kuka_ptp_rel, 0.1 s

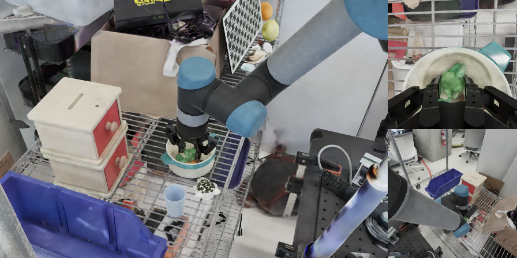R joints -197 -50 106 -155 -96 69, 631 -85 23, 11 -15 -98, -99 -6 -10, 31. Camera 370 570 741, 27 -69 -67, -93 -36 0

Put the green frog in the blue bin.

PTP_REL {A1 0.03, A2 -0.97, A3 0.13, A4 0.87, A5 -0.01, A6 0.03}
GRIP(0.1)
